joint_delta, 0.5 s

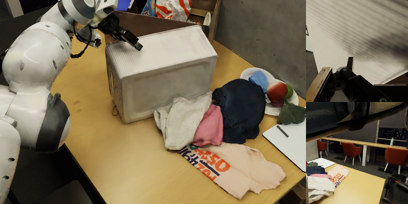R joints 38 59 20 -44 -57 108 55, 686 518 287, 57 -24 -78, -3 95 -31, 76. Camera 228 -278 959, 39 57 -72, 83 -56 0

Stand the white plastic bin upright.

R458380486327504462569472
